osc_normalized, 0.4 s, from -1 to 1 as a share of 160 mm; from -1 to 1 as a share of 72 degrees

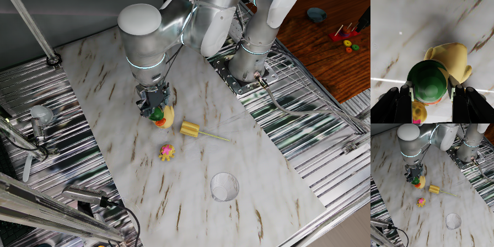R 478 63 92, -1 0 -100, -99 -14 1, 46. Camera 613 510 896, -24 -39 -89, -88 47 3

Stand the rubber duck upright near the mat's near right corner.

[-0.148, -0.491, 0.111, 0.001, -0.002, 0.003, 0.88]
